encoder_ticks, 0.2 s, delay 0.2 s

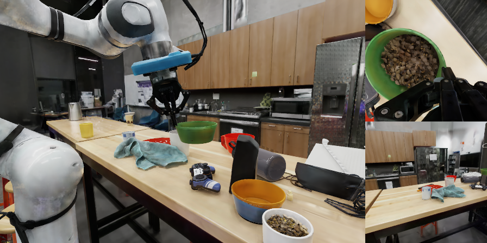R joints -9 -55 -14 -147 -18 102 -46, 270 -177 211, 10 -16 -98, -50 84 -19, 2. Camera -168 -470 295, 84 51 -15, 52 -86 -4
1950,1422,1884,371,1839,3205,1523,2

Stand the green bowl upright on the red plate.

2031,1593,2004,479,1932,3234,1672,0
